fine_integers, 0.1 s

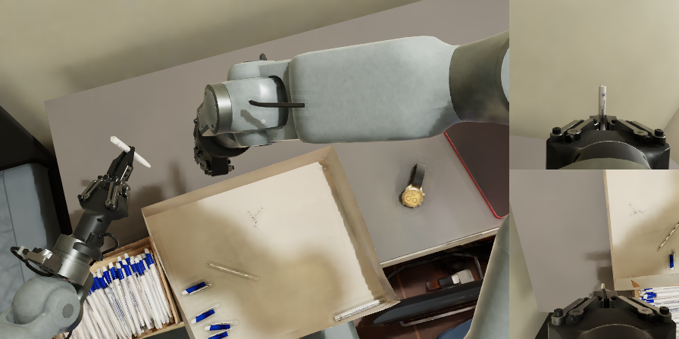R 454 -28 266, 17 28 -95, -98 10 -14, 3. L 519 79 213, 76 -65 -4, -55 -67 50, 9. Camera 152 -24 1248, 25 -8 -96, -32 -95 0
45402,-2759,26635,-19135,20752,1290,295,51877,7919,21309,18193,-1687,14340,906

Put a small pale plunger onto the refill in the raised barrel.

47133,132,28479,-17502,21453,2096,0,51880,7922,21309,18177,-1688,14341,0
